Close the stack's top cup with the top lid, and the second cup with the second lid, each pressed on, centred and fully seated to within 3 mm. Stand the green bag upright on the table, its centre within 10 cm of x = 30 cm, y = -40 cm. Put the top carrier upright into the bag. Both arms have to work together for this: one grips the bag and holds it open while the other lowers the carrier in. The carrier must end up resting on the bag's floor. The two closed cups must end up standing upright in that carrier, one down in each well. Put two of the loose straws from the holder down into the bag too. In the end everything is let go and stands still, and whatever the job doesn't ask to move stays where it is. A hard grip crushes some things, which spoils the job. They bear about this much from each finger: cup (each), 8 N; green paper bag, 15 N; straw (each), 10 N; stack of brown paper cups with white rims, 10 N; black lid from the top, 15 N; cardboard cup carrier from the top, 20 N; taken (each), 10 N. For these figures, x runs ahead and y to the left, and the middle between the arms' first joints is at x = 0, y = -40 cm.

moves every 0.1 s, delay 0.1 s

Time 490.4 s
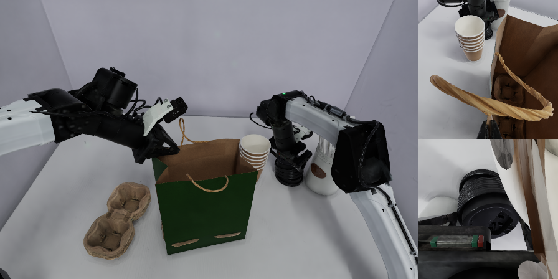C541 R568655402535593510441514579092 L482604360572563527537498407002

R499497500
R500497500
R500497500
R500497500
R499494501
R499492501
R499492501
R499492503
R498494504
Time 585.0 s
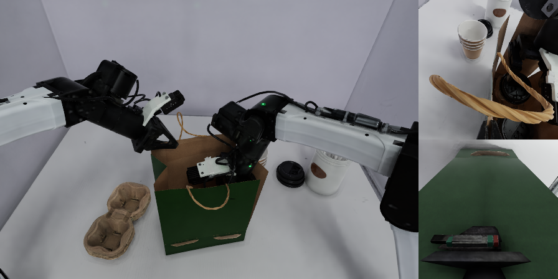C541 R509632349469595491525498403075 L481605365574564520537486408003

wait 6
R500496500
R500492500 L501500499501500500500
R500492500500500501471
R500493500500500501471
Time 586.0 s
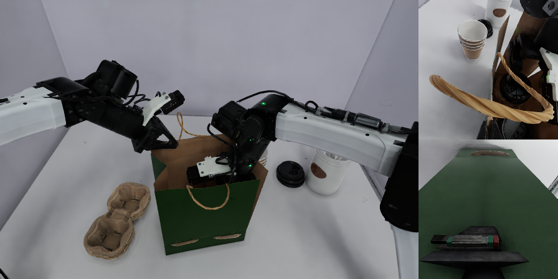C541 R509631349469595491525499403070 L481605365574564520537487408003

R500497500500500500481
R500498500 L501501498
R499498501 L500501497
R499498501 L500501497
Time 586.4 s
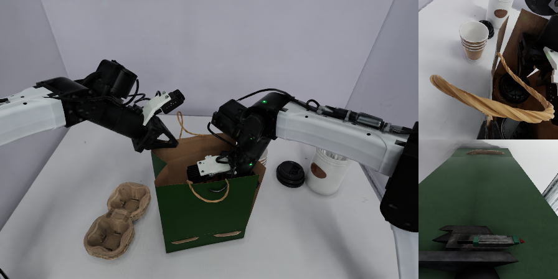C541 R509630349470595490525498403047 L481604366574564521537488408003

R495483502500500502500 L500502497
R491469502500501503500 L500502496500500501500
R489465502499501503500 L500502497
R489468498497502504500 L501501495502500501500
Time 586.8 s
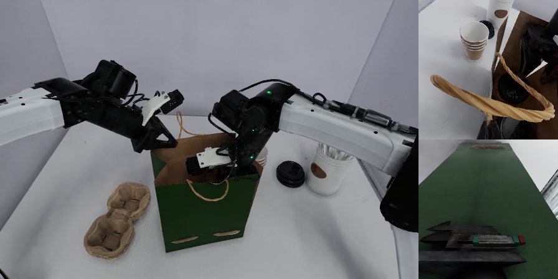C541 R508622350465594494525503403047 L480604366574564522537488408002

R490479494493502503500 L502502492
R491491493491502501500 L503502491502501501500
R494487495491504503500 L504501489503501502500
R498483496491506504500 L505501488504501502500
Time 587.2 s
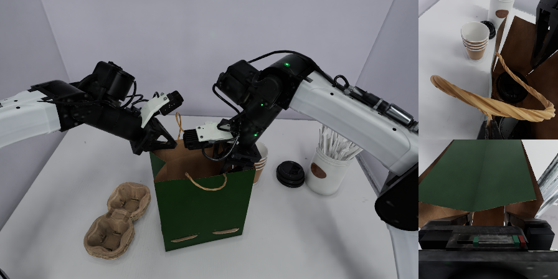C541 R505607350457590495523506403047 L480604364573564524538491408002

R501482498492507504500 L505501487504501502500
R509480502493513505500 L505502488504501501500
R518481506494519505500 L504502490503501501500
R518490508495517503500 L504503493
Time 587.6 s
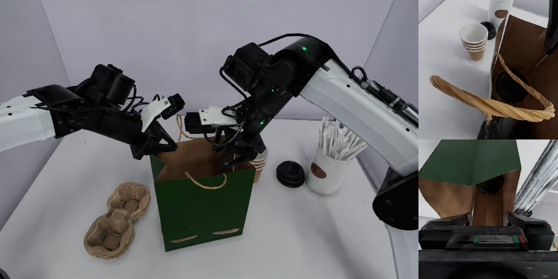C541 R505598348451587494516503401047 L481603361572563528538497408002

R523485510498520505500 L504503496
R523484513500523506500 L504504497
R528490516499527505500 L503504497
R532491521500530504500 L503504497
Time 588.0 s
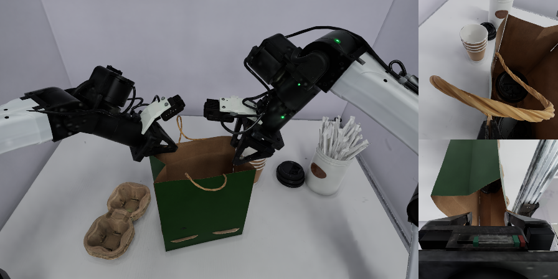C541 R514592347448585499498498400047 L481603361572563529538499408002

R533494527502531502500 L503504497499501501520
R534499530502532500500 L503504497499501501520
R535505533502532497500 L502504498498501501514
R537511535501532495500 L500504499
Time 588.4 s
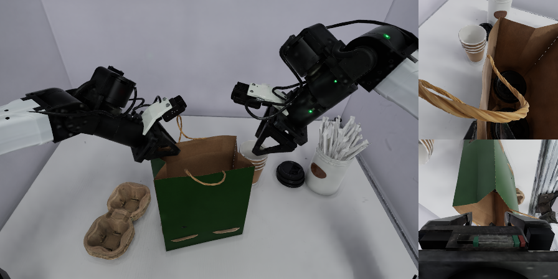C541 R525588350447584513472497404047 L482603360572563528537499407021

R539516537501532493493 L495489499
R540520538501532492493 L491475497
R530518532501524493495 L491474498
R528516531502522493500 L483476510501501497500
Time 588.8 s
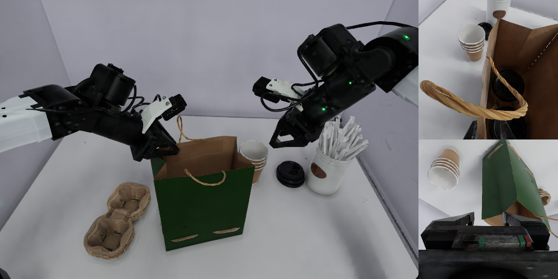C541 R536590356456587525448498415041 L482600360572563528537499407021

R527515530502521493500 L475486519503502495500
R528517529502521493500 L470491525503503494500
R533519530502523492493 L475493530506506489500
R537520531502525491493 L484496532509510484500
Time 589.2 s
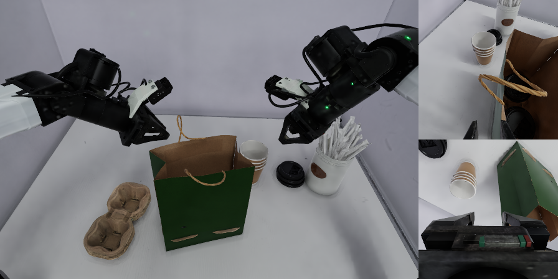C541 R543592361465589531434500425040 L474596366574560532540499408021

R531516528503521492500 L493498526508511485500
R535516530504523492500 L507500525509512482500
R538518531504525491500 L520498522510513479500
R545520535504529490494 L529498521511514475500
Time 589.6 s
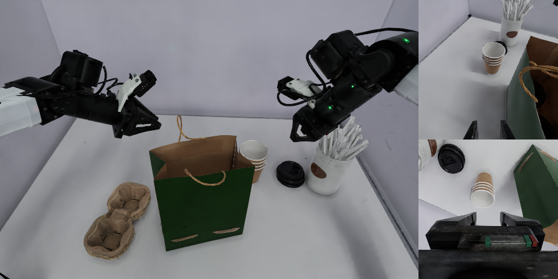C541 R552595366476590536422504438034 L471596375582547532536500407021

R549520537505531490494 L532497523510514473500
R547520536505530489493 L524492517509511478500
R543521534504527490500 L515487509507508485500
R537520531504524490500 L505483502506505491500
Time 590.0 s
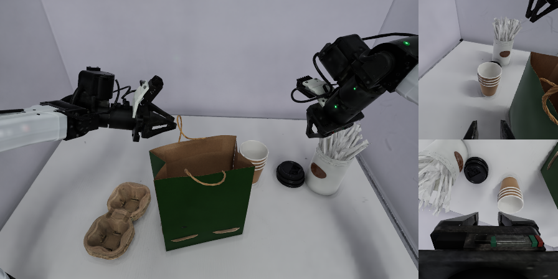C541 R564597372492591541409510459027 L479600382592529525527499404021

R526520526502517492500 L501484500504503494500
R522522524501515491500 L499490500502502496500
R520524523500513492500 L499494499
R521523523501513492500 L499497499
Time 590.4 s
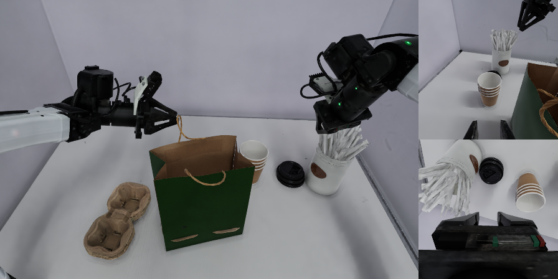C541 R570598375500590544405514473026 L480596382595522524524502403021

R521522522501512492500
R519521521501511492500 L498501500
R518521520501510492500 L498502500
R517522520500510492500 L498502501
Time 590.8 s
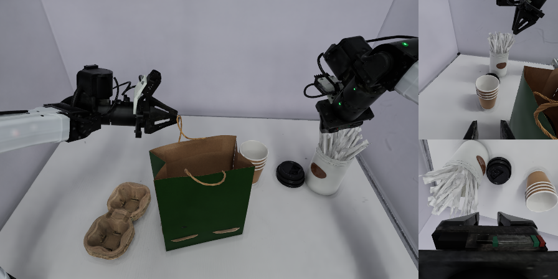C541 R573599378505589545403516480026 L481595381595520523523503403021

R518522520500510492500 L498502501
R516521519500509493500 L498502501
R513519517500508493500 L499502501
R511518516500506494500
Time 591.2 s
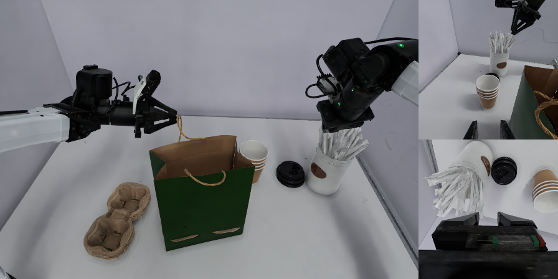C541 R576600379509589545403518485026 L480596382595520523523502403021

R510518515500505494500
R509518514500505494500
R509518514500505494500
R508516512499504494500
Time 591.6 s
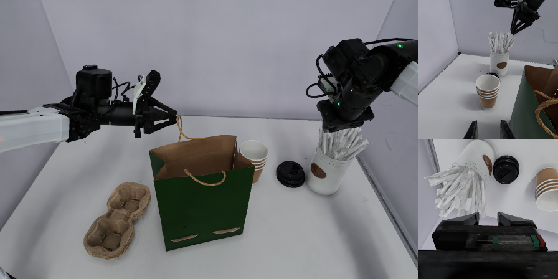C541 R576601380511589545403519487026 L480596382595520523523502403021

R506511509500503496500
R504503505
R502498501
R501496499
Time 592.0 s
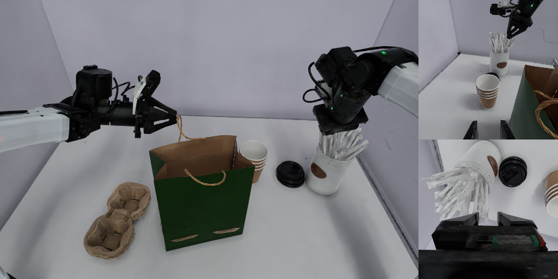C541 R578605383517588544403523490026 L480596382595520523523502403021

R500497498
R500497497
R500497497
R500497497
R500497497
R500497497
R500498497
R500497497
R500498498
R499499498
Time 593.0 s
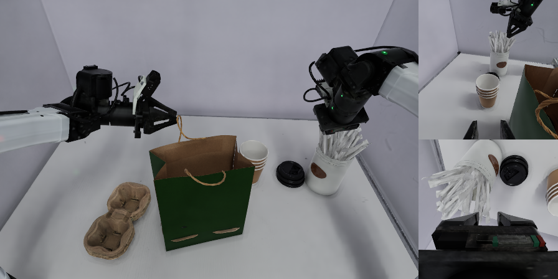C541 R578605383517588545403523490026 L480596382595521523523502403021

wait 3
R501511505497500500500
R503520510495500500500
R504526513494500500500
R502531515494500499500
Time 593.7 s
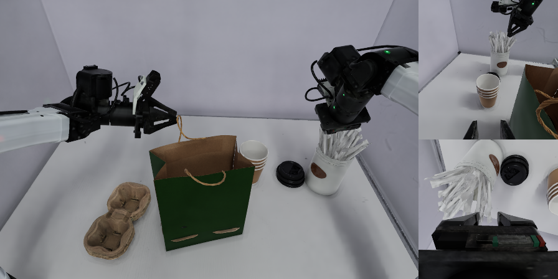C541 R580605383517588544403523492026 L480596382595521523523502403021

R498530515494498499500
R496528515496497499500
R497523515497497500500
R498522514
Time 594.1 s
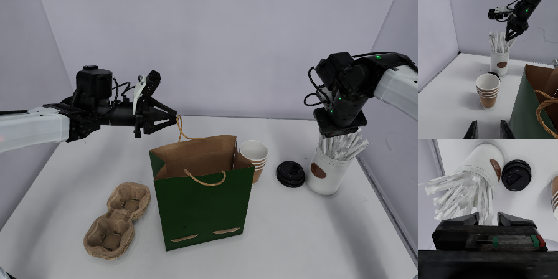C541 R581610385518590540403523491026 L480596382595521523523502403021

R498521514
R498522514
R497522513
R497521513
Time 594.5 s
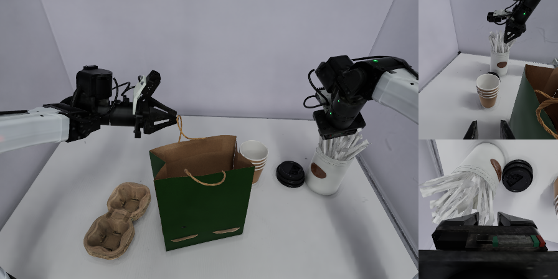C541 R582613386517590540403523491026 L480596382595521523523502403021

R497519512
R496516511
R497515510
R497514509
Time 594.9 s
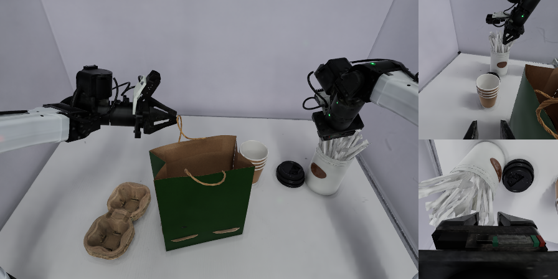C541 R582614387517590540403523491026 L480596382595521523523502403021

R497514508
R497514507498498499500
R497513506498499499481
R498508504499499499481
